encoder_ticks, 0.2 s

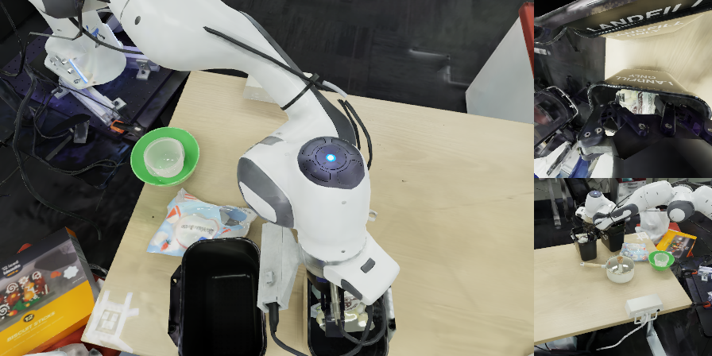R joints -17 61 -7 -58 -1 136 -44, 792 -332 127, 24 -22 -94, -36 88 -30, 77. Camera 728 -449 765, -20 41 -89, 90 43 0
1852,2743,1968,1385,2039,3600,1549,77

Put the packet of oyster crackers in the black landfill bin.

1858,2765,1959,1404,2027,3620,1550,83
